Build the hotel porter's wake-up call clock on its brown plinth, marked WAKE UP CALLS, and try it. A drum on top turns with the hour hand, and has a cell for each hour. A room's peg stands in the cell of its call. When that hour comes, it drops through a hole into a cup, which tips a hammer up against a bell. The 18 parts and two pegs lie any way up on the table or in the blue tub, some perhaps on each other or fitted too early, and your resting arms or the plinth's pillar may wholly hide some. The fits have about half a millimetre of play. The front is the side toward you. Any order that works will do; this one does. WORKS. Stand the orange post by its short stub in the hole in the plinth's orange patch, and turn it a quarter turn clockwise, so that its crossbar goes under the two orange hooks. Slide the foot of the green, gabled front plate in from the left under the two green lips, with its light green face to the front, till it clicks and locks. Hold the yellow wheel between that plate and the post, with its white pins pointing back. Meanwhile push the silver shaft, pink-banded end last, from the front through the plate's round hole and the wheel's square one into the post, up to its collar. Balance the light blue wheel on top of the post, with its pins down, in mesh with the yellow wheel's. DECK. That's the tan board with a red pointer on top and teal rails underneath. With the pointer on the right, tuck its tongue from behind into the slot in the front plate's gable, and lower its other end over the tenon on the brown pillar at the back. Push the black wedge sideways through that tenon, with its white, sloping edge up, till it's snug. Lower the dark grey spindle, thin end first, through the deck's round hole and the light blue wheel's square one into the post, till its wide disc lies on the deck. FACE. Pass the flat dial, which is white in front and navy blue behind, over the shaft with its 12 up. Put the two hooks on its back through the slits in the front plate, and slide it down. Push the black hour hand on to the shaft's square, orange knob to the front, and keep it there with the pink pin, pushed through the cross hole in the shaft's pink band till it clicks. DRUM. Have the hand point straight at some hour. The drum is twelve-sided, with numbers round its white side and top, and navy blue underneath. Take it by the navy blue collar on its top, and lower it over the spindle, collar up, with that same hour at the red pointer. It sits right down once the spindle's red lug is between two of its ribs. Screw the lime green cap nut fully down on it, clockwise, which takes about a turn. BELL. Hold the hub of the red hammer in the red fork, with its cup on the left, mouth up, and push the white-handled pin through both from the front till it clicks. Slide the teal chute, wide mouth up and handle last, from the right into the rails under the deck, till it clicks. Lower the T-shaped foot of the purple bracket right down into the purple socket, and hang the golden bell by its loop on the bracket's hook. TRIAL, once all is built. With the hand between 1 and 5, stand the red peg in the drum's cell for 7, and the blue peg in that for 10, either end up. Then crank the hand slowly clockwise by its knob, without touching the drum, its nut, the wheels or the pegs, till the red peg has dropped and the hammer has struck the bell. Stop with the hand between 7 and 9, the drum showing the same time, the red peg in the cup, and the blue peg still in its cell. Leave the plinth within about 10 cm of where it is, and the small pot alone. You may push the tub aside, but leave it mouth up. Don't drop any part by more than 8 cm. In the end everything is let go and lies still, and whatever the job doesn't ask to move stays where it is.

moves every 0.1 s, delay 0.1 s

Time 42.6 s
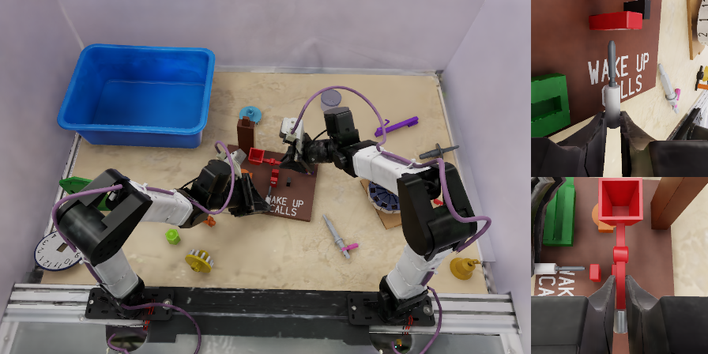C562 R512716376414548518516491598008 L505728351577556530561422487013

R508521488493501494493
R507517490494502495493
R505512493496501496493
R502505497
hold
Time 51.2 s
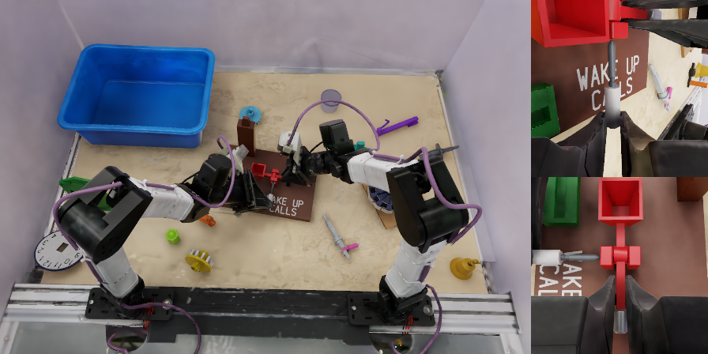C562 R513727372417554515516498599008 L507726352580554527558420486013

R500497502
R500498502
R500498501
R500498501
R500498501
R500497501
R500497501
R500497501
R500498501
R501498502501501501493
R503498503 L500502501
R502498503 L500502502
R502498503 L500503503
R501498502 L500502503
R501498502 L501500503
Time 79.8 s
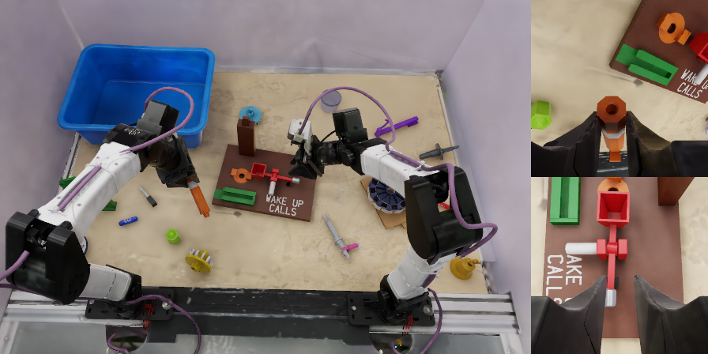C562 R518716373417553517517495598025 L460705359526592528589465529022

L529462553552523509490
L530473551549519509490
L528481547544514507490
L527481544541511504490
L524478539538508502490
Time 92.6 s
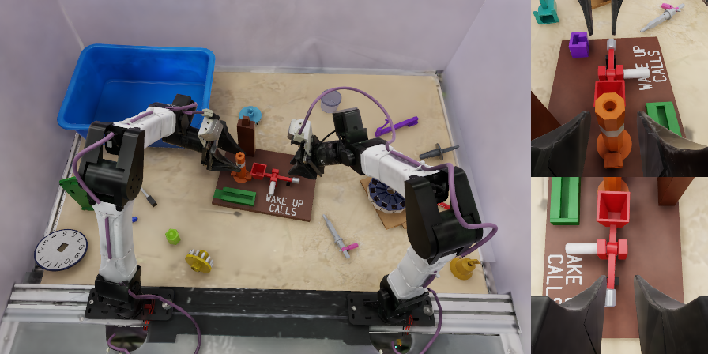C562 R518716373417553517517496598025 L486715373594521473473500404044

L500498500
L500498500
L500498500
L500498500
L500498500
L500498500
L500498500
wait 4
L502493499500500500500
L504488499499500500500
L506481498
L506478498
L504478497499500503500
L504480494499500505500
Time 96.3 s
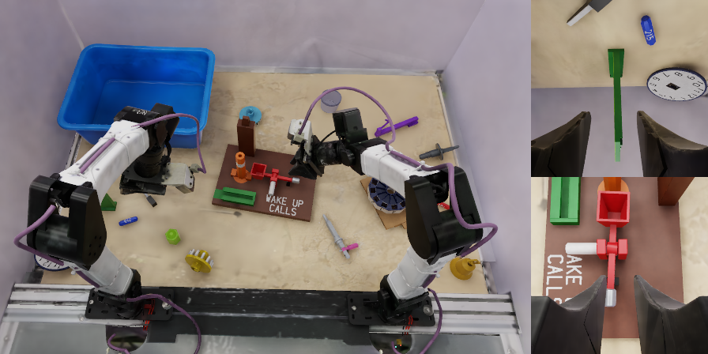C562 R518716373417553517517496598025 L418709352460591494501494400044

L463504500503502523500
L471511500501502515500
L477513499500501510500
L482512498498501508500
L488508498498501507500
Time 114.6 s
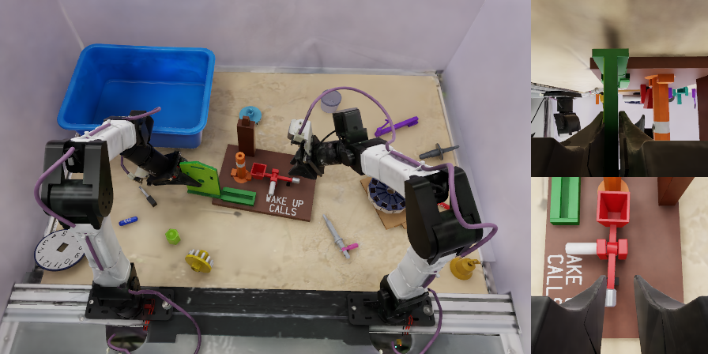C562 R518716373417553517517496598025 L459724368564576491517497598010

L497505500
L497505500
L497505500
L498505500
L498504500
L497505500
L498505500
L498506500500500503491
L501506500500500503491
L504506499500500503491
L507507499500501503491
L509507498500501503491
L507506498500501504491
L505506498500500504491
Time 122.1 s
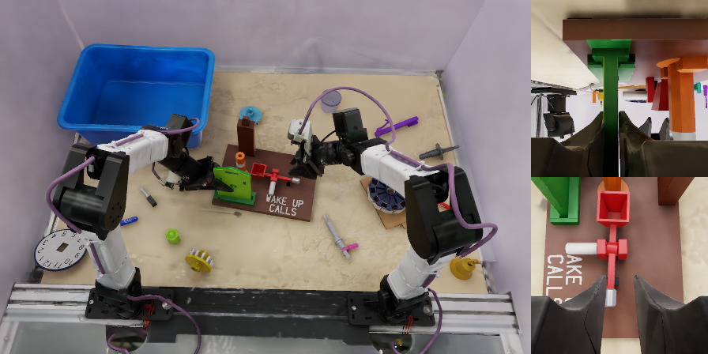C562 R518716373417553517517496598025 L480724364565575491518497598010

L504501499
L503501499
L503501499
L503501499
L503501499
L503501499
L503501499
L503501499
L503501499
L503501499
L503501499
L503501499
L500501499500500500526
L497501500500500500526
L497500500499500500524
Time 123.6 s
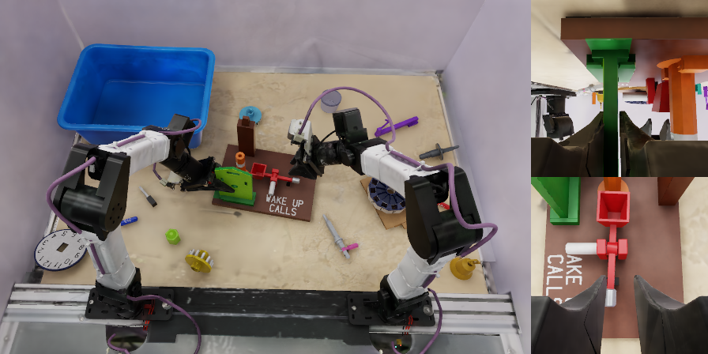C562 R518716373417553517517496598025 L480725364564576491517497598011

L497495503
L498494503
L498494503
L499494503
L499494503
L500494503
L501493503
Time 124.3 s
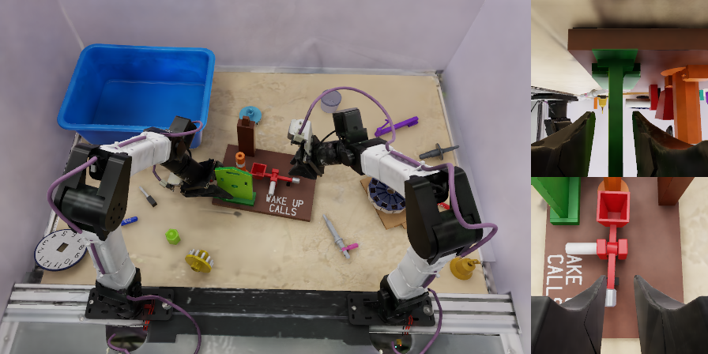C562 R518716373417553517517496598025 L480726363562577491518498598035

L501493504501500497500
L501492504501500497500
L501494504501500497500
L501495502
L501497501
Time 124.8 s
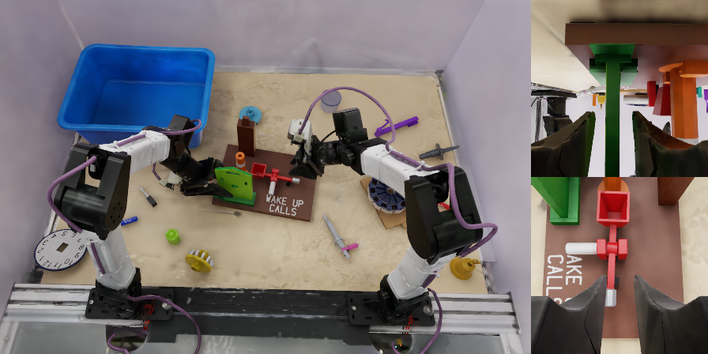C562 R518716373417553517517496598025 L480725364564576490517498598035

hold
hold
hold
hold
R505496495497503499507 L496497499500500501540
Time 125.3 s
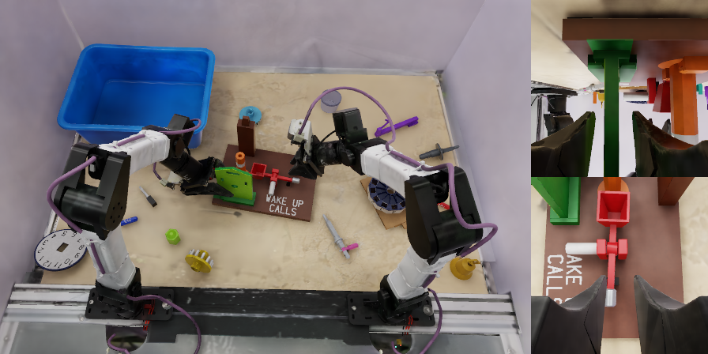C562 R518716373417553517517496598025 L480725364565576490518497598035

R511492490493507498507 L492493498499501501540
R524486478489514494506 L486489499498498503540
R537481468487521491500 L482486500497496504516
R549489454482529487500 L476488499494490508511
R556500445477535484500 L471490497493485512500
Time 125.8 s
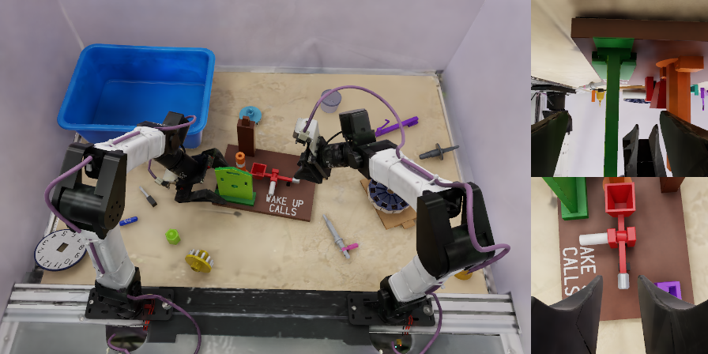C562 R523711368421556522527500596032 L477723364564576489515501599088

R559517433473539482500 L462490492492483518500
R561529426470542480500 L454491487492482523500
R559533426472541481500 L448490473494490528500
R555532430475539482500 L444489462496499533500
R548531439478535485500 L451486451500515533500
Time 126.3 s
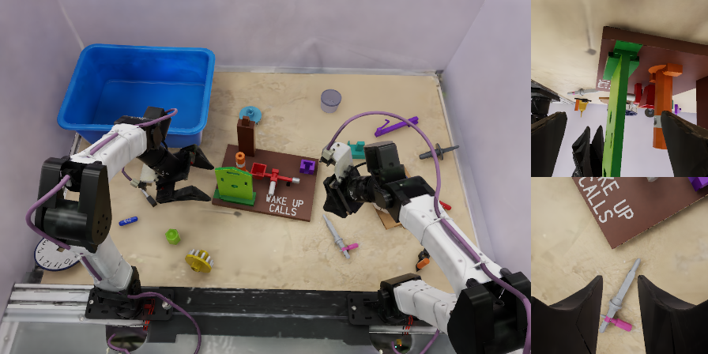C562 R542712344444575536566513574032 L464717363552585494500507600089

R542532444480531487500 L457484446504528533500
R535532453482527489500 L467485447507538528500
R528531460485523491500 L476487450509543524500
R519530471488517492500 L484492453510545519500
R513529480491512494500 L487496457510545516500
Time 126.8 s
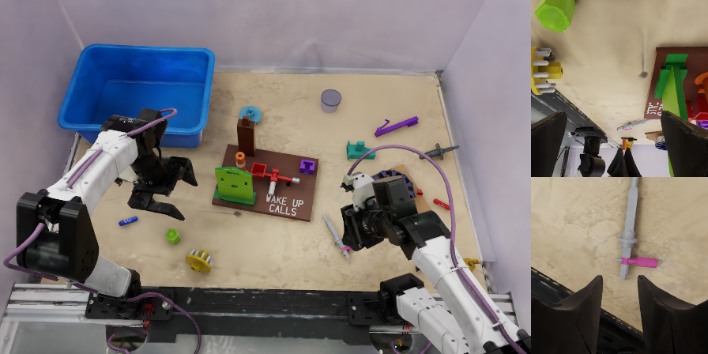C562 R554720326464586537587516548032 L455710347525597492530501595089

R508525488493507495500 L491503458509547512500
R505521493495504496500 L493509457507549511500
R503513498498502497500 L496512460506550509500
R502508501500502497500 L498512464506550507500
R502505503 L498512470505548506500
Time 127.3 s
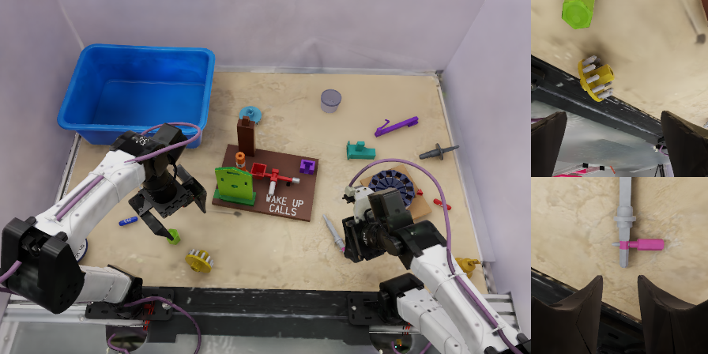C562 R555727321469589533590516541032 L459707332515599493577493563089

R502504503 L498513474505547505500
R502504502 L499515478504545504500
R502504502 L499517479503543503500
R502504502 L500519482501539503500
R502503502 L500520484500536503500
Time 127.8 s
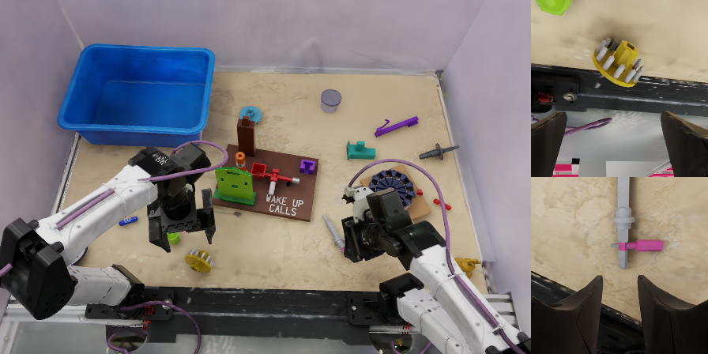C562 R555727321470589534590515540032 L462709320510599488598492518089

R501502501 L500522487498532503500
L500525489497529504500
L499524493498525504500
L500523495499523504500
L501522498500521503500
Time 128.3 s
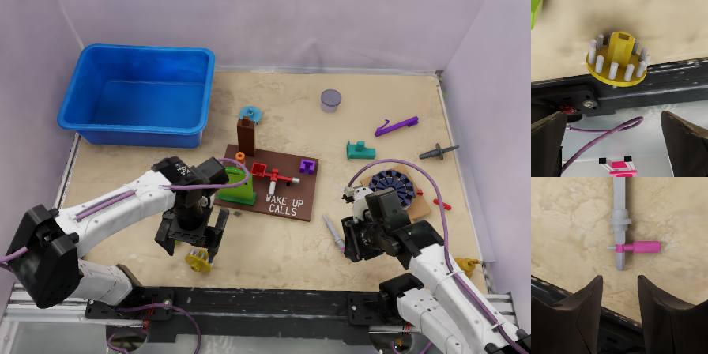C562 R556728322471590534591514539032 L464715314503598481597493478089

L501522500500519503500
L498521501499514503500
L496519502499510504500
L495515501500506503500
L494511499501504503500
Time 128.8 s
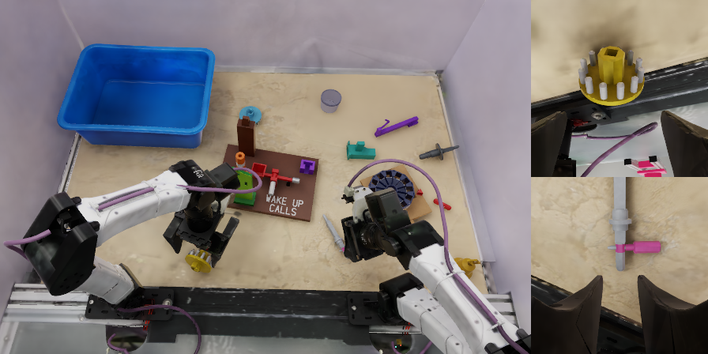C562 R556728322471590534591514540032 L466720314499598479593493463089

L494508499501502503500
L494508498501502503500
L493508498501502503500
L493508497501502503500
L494507498501501503500
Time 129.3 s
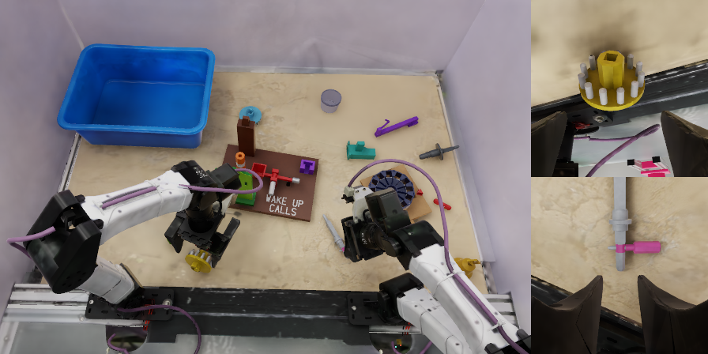C562 R556728322471589534591514540032 L466721314499598478592493461089

L496504500
L498502501
hold
hold
hold
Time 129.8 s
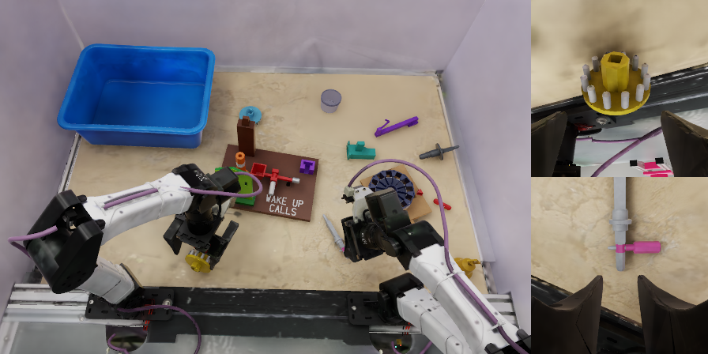C562 R556728322471589534591514540032 L465723314497598479591494460089

hold
hold
R500503499 L501500499499499498500
R500507498500500501500 L501501499498499496500
R499513498501500501500 L501504498496498493500
R497517500502500502500 L502505498495498489500
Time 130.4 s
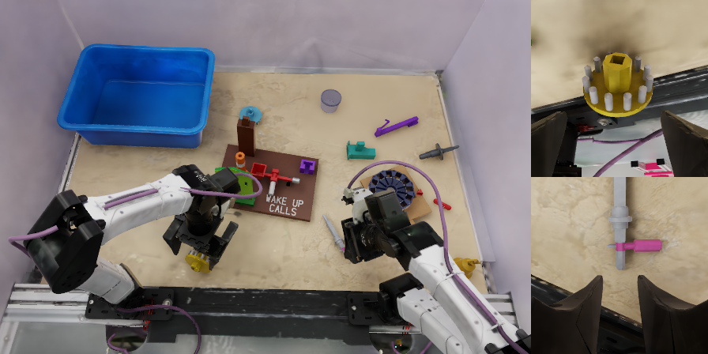C562 R556729321471590533591514540032 L464723314496598479591495459089

R495517504503500502500 L503506497494497486500
R493516508503500502500 L505505498494498484500
R493511510504501502500 L508504498494498483500
R494508510504501502500 L509504498494498482500
R495505510504501502500 L510508499495499486500
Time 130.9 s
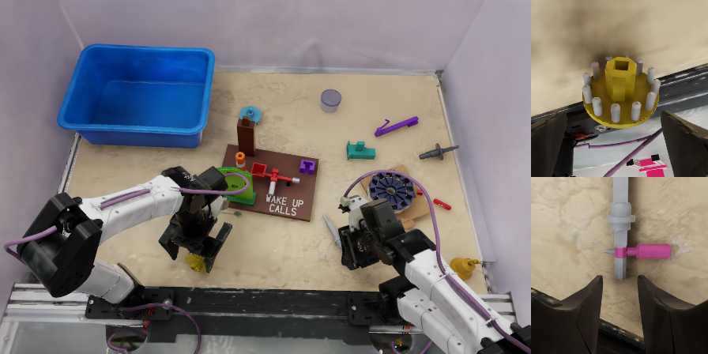C562 R555736319471590532590515541032 L463726313506596473592485463089

R495503509503501502500 L510511499497500489500
R496501508502501501500 L511511501499501491500
R497500506 L510511501499500493500
R498499505 L508509501498500495500
R498499505 L508507501498500496500
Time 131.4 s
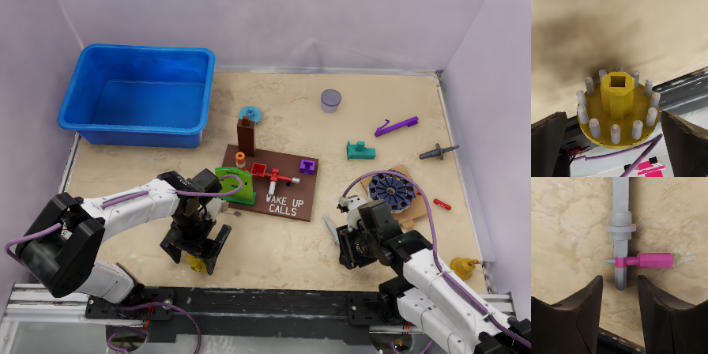C562 R554738320470589534590515540032 L464730312514595471590475464089

R498499505 L507504501498500496500
R498499505 L506502500498500496500
R498499505 L505500499498500496500
R498499505 L504500498497500497500
R498499505 L504500497497500497500
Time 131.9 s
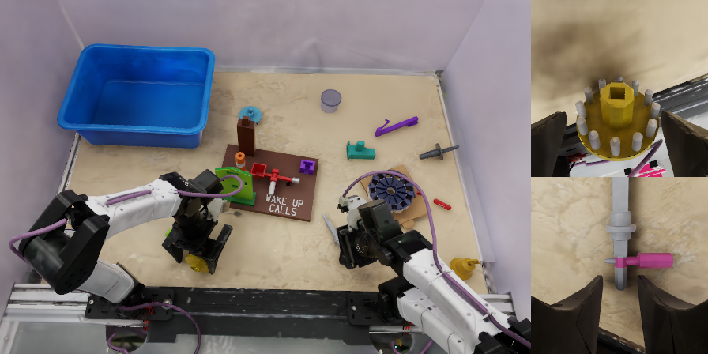C562 R554738320470589534590515540032 L464732313515595471590475464089

R498499505 L503500498497500497500
R498499505 L502500499
R498499504
R499500503
hold
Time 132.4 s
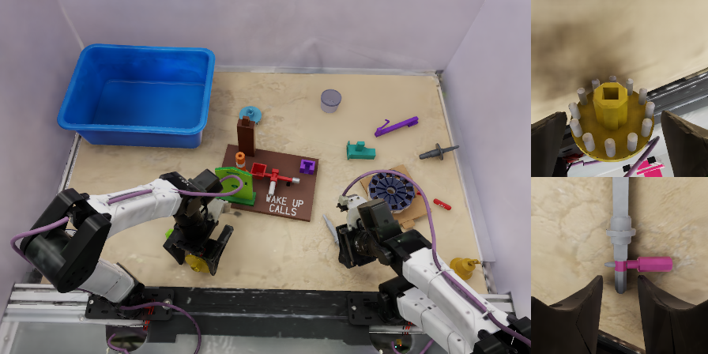C562 R554738321470589534590515540032 L465732312518593469589471465089

hold
hold
hold
hold
R501500499500500500468 L500500500500500501468
R501500499500500500468 L500500500500500501468
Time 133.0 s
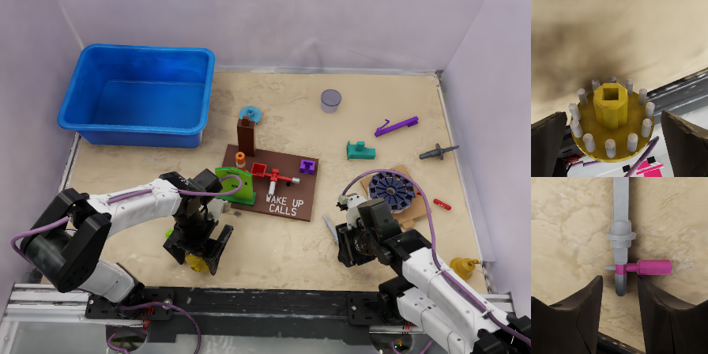C562 R554738322470589535590515540027 L465732312518593469589471465085

R500500499500500500479 L500500500500500501476
R501501499500500500491 L500500501501500500487
R501501498499500500491 L500500501501500500487
R501501498499500500491 L500500501501500500487
hold
hold
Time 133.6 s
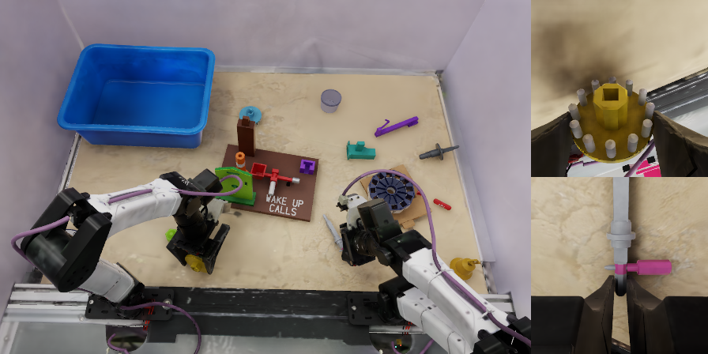C562 R554738322470588535590515540010 L465732312518593468589471465070

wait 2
R501495497 L497493498500500501490
R501489496498500499491 L494487495499500502490
R493478498500499502491 L493482494500504500490
R485467501502497505491 L493477493502509499490
R469459504507490510491 L496476494504515497490
R457456504509484514491 L499477495506521496490
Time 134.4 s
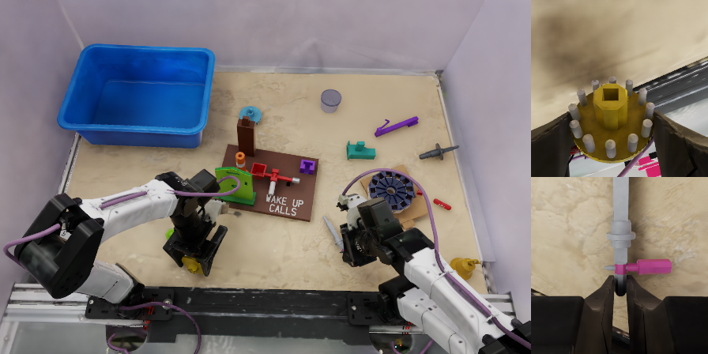C562 R553734321469589534590516542010 L463729310517593468588471463070

R441461497505483518491 L501475498508526494490
R429464492499485521491 L501473500509530493490
R415469489493494523491 L501464504511533491490
R405471490490503524491 L502457507513536488490
R399472494490515524491 L505446515513533484490
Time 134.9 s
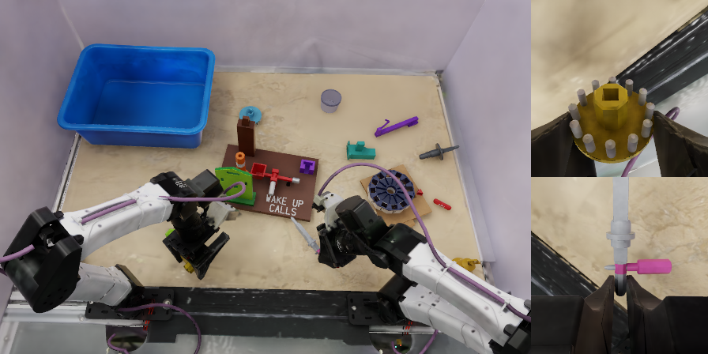C562 R533726316450583525576529558010 L463721308516594471571469436070

R397473500492525524491 L506438521512530481490
R399471510494535526491 L503435533507515484490
R400468517497542528491 L500435540503501487490
R408464525499546529491 L495441550496483492490
R415461529500546530491 L494448555491472496490
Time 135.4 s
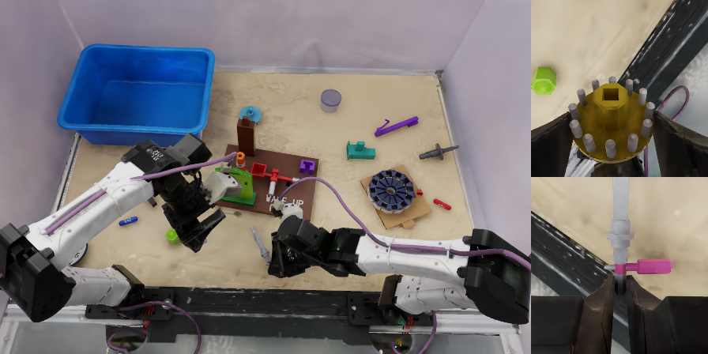C562 R504727310445580526582545535010 L464700321528594482552469420070

R429460534501544529491 L497456558489470494490
R440461536502540528491 L502461558489470491490
R452465535502534524491 L508468553491474486490
R460468532503528521491 L513472550492477483490
R469474531503520517491 L516479547493480481490
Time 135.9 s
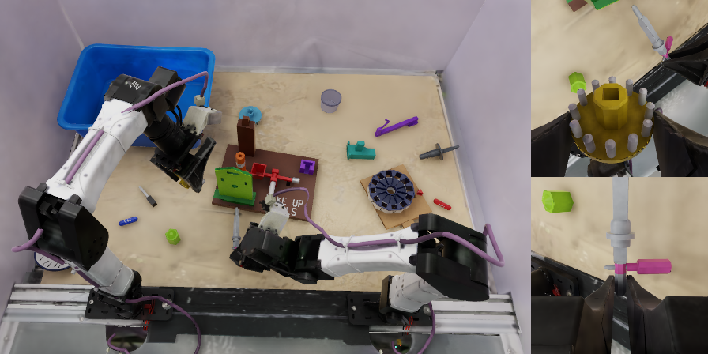C562 R484723318447569550579561500010 L463686348539591487574460446070

R476478531503515514491 L519483548493482479490
R482482527503510511491 L522493545493484479490
R485483525504507509491 L524500543492486478490
R486482520504506508491 L527508537491488480490
R486481514504504507491 L528510533490490480490
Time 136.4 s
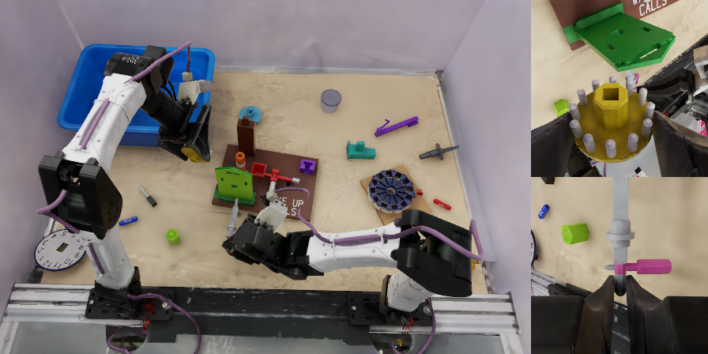C562 R481723325450566556575566490010 L467687364556582487576443468070

R486480511504503507491 L528513526490492483490
R486480511504503507491 L527514520489494484490
R487481510504503507491 L522512513492495487490
R487481510504503507491 L519510506495497490490
R489483510504503506491 L515505501498498492490
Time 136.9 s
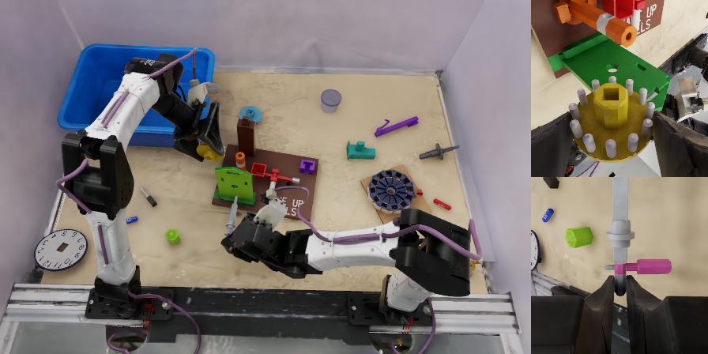C562 R480722326449564557574567490010 L473697372566573481571431483070

R492489507503502504491 L513502497498499493490
R497495504 L510497499499499494490
L510493499500499494490
R501502500 L510490500500499494490
R501502500 L510490499500500494490
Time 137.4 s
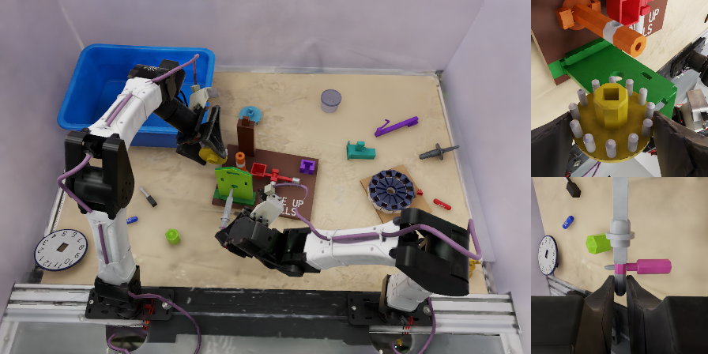C562 R477718328448560561570571491010 L474701372567572480570430485070

R501502499 L509489498500500494490
R501502499 L509489498500500494490
L508490498500500495490
R501501499 L507492498500500496490
L504493499
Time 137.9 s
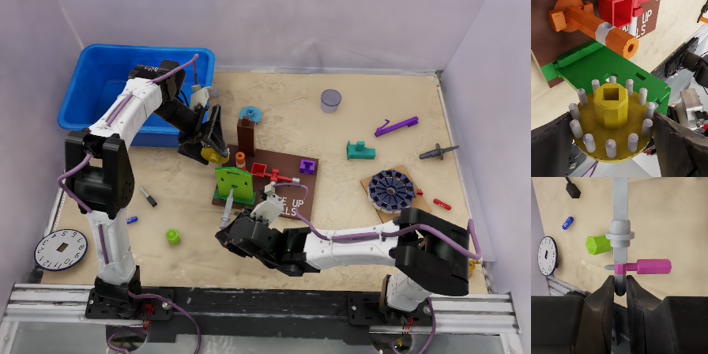C562 R477718328448560561570571491010 L475700372570569480568428487070

L502495499
L500496500
L499497500
L499498500
hold
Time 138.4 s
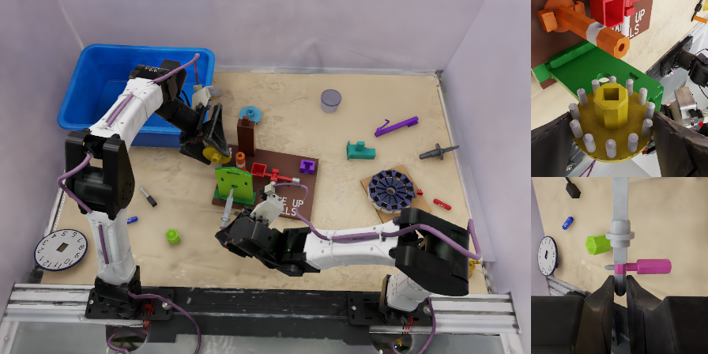C562 R477718328448560561570571491010 L476699371571567480566426487070

hold
hold
hold
R501501499
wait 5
R502502502 L501504499
R503502505499501498491 L503507498
R503502507 L505511497
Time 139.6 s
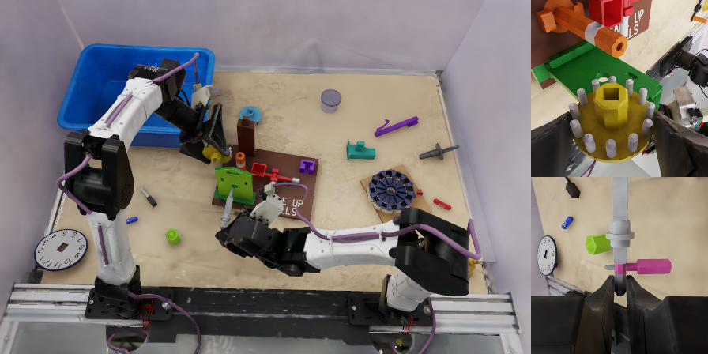C562 R477718328448560561570571491010 L476698371571567480566426486070

R503502507 L508512496
R501501504 L510512496
R499500502 L511511497
L511511497
L511511498
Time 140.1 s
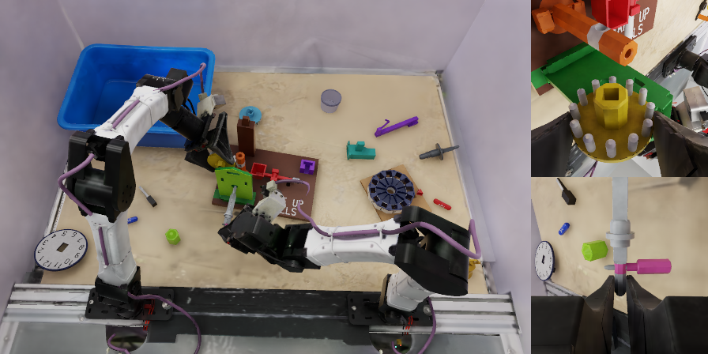C562 R478719330449561561571570489010 L479704369571567479566426487070

L510511498
L509511500
L506509501
R498499500 L504507502
R498499500 L502504502
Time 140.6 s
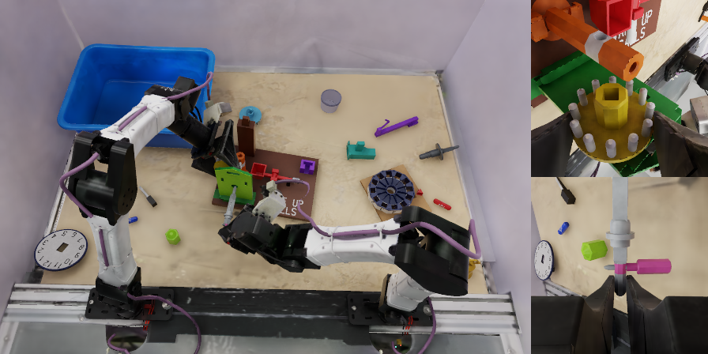C562 R479719330449561561571569490010 L482708367571567479566426487070

R498499500 L502501502
L501500502
hold
hold
hold
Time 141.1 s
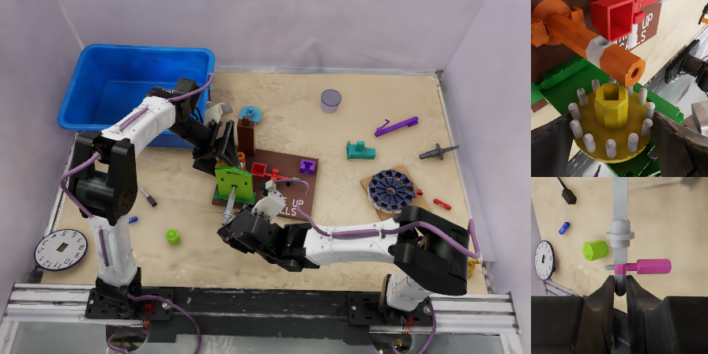C562 R478719331449561561571569490010 L483709367571567480566426487070

hold
hold
hold
hold
hold
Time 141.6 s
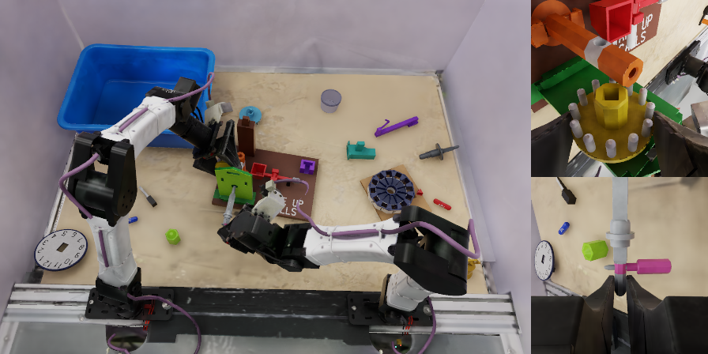C562 R478719331449561561571569489010 L483709367571568480566426486070

hold
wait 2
R500500502 L501502499
R501500504 L503503498
R501500504 L504506498
R500500504500499500491 L505506498
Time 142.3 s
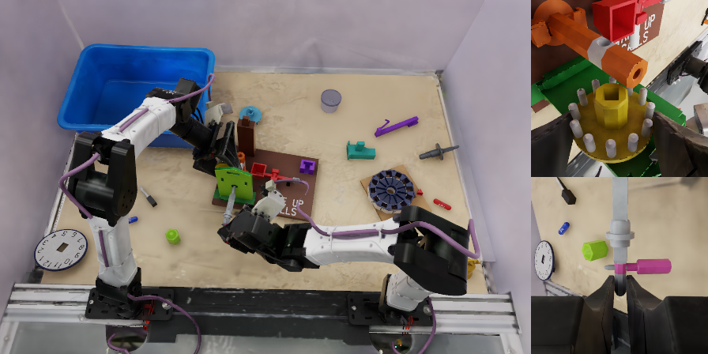C562 R478719331449561561571569489010 L483710367571568480567427487070

R500499503 L506507500
L507508500
L507509501
L507510501
L507510501
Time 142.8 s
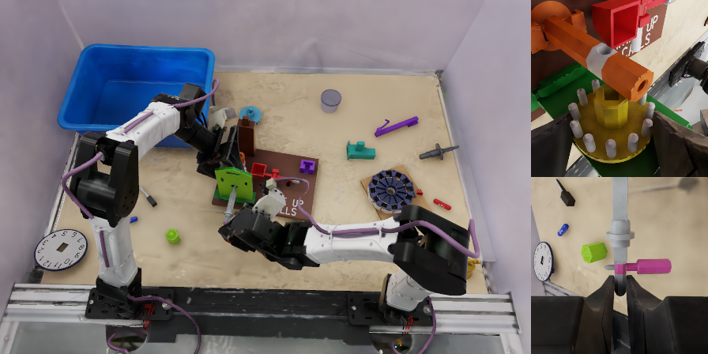C562 R479719331450562560572569489010 L485712366571568480567427486070

L507511501
L507511501
L506510501
L504508501
L502507501
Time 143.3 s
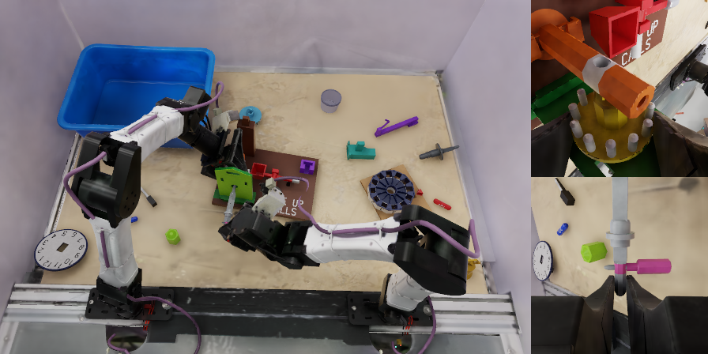C562 R479719332449562560572569490010 L487714365571568481566427485070

L501507500
L501507500
L501507499
L501507499
L500507499
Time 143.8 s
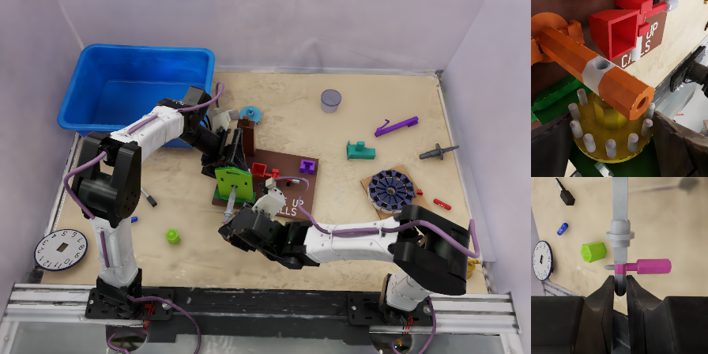C562 R479719332449562560572569490010 L487715366571568482566427485070

L500506499
L500506499
L500506498
L500506499
L500506499
L500505498
L500505498
L500505498
L500505498
L500505498
L500505498
L498505499
R500500500499500499491 L497504499
L499506499
L501508498
R502504499 L501509498
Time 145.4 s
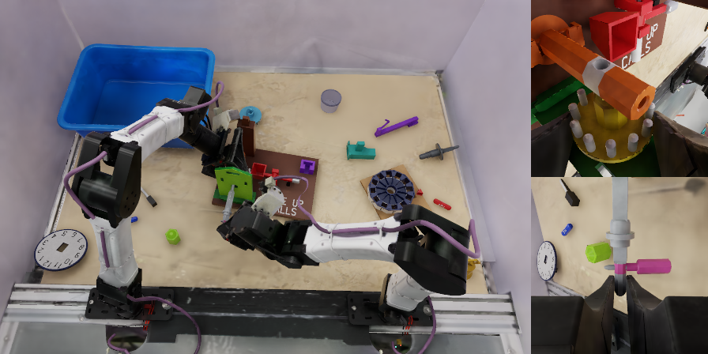C562 R478718332449561560571570490010 L488715366571568482566426485070

R502504498 L502510498
R502504498 L502510498
R502504498 L502510498
R501504499 L502510498
R501503499 L502510498
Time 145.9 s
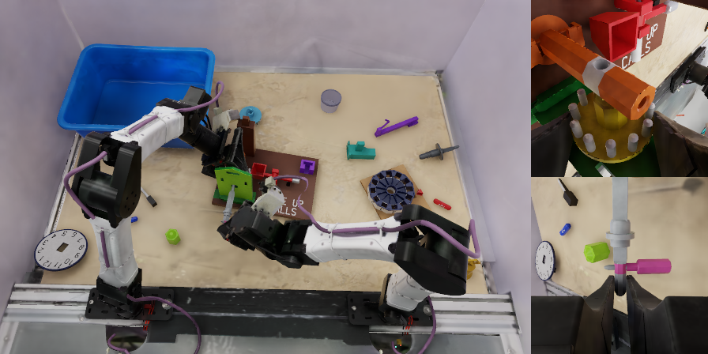C562 R478718332449562560572569490010 L488715366571568482566426485070

L502510498
L502510498
L502510498
L502510498
L502510498
L502510498
L502510498
L502510498
L502510498
R499500499499500499491 L501508498497501499490
R499500498499499497491 L500506498497501497490
R499500498499499495491 L499505498496501494490
